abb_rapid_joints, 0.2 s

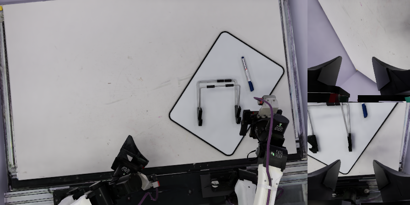R joints -22 58 48 -49 -10 -12, 220 -368 144, 53 -3 -85, -10 -99 -2, 80. L joints -71 59 37 -28 -26 63, 184 92 153, 61 -41 -68, -55 39 -74, 78. Camera 258 -9 1520, 5 -1 -100, -11 -99 0
T_ROB_R: MoveAbsJ [-21.9,57.7,47.7,-49.2,-9.6,-12.3], vmax, fine, tool0;
T_ROB_R: g_MoveTo 79.9;
T_ROB_L: MoveAbsJ [-71.1,58.5,37.3,-28.0,-26.1,62.8], vmax, fine, tool0;
T_ROB_L: g_MoveTo 78.1;

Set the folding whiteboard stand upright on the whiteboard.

T_ROB_R: MoveAbsJ [-21.9,57.8,51.2,-56.3,-11.7,-13.5], vmax, fine, tool0;
T_ROB_R: g_MoveTo 80.1;
T_ROB_L: g_MoveTo 78.6;
